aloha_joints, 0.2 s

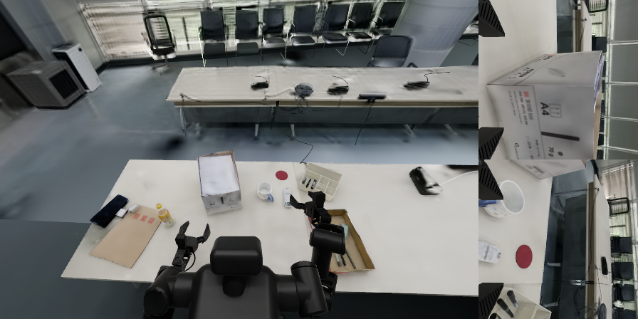R joints -3 -16 -29 -148 -9 84 38, 491 -335 221, 87 25 -43, 24 -97 -6, 102. L joints 47 13 9 -143 15 16 -4, 377 229 110, 96 -15 -25, -15 -99 2, 108. Camera -106 -34 1166, 67 3 -74, 1 -100 -3
[0.817, 0.229, 0.163, -2.502, 0.256, 0.271, -0.069, 1.00, -0.054, -0.282, -0.512, -2.577, -0.154, 1.470, 0.671, 0.95]

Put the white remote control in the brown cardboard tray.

[0.817, 0.229, 0.163, -2.502, 0.256, 0.271, -0.069, 1.00, -0.122, -0.360, -0.477, -2.477, -0.416, 1.564, 0.401, 0.86]
